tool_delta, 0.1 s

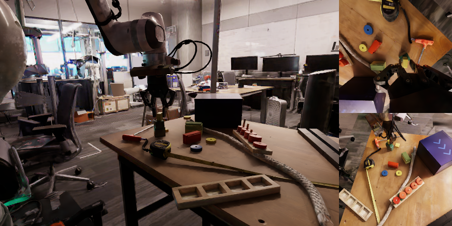R -42 173 773, 1 100 -1, -96 1 27, 29. Camera 258, -1 22 98, 100 3 0

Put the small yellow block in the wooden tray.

R500499500499500500499
